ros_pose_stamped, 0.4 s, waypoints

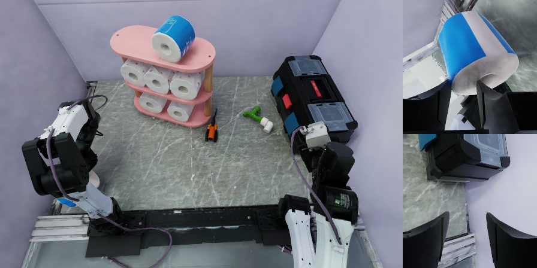R 153 -401 229, 80 -42 -43, -9 -79 61, 55. L 143 426 137, -47 50 -73, 45 -57 -68, 36. Camera -155 12 860, 53 -3 -85, -4 -100 1
right_pose: {position: {x: 0.1528, y: -0.4008, z: 0.2292}, orientation: {x: 0.839, y: 0.107, z: 0.436, w: 0.307}}
right_gripper: {position: 0.0548}
left_pose: {position: {x: 0.1433, y: 0.4264, z: 0.1373}, orientation: {x: -0.875, y: -0.314, z: 0.147, w: 0.337}}
left_gripper: {position: 0.0357}

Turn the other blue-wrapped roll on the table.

right_pose: {position: {x: 0.1528, y: -0.4009, z: 0.2291}, orientation: {x: 0.840, y: 0.107, z: 0.435, w: 0.307}}
left_pose: {position: {x: 0.1621, y: 0.4068, z: 0.1682}, orientation: {x: -0.923, y: -0.357, z: 0.099, w: 0.104}}
left_gripper: {position: 0.0000}
